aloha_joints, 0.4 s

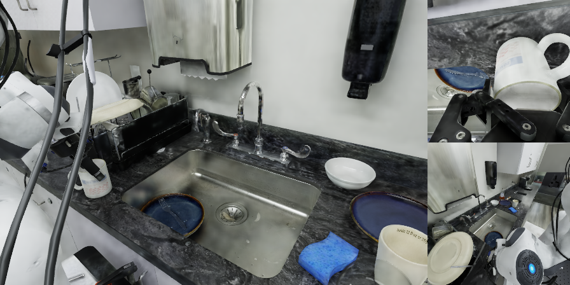R joints 1 -6 57 -152 -37 154 95, 276 361 65, 38 -4 -92, 9 100 -1, 88. Camera 10 -362 502, 67 58 -46, 64 -77 -4
[0.014, -0.111, 1.003, -2.655, -0.643, 2.686, 1.658, 1.00]

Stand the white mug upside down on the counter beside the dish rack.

[0.187, -0.278, 0.892, -2.678, -0.331, 2.638, 1.417, 1.00]
